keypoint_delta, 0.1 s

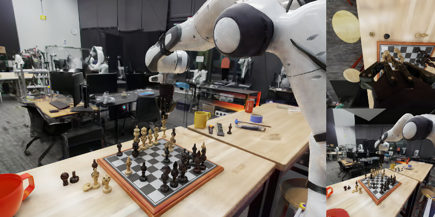R 19 257 852, -3 100 -2, 68 0 -73, 17. Camera 418, 1 25 97, 100 -5 0

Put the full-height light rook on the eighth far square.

R491533501519501492495500517
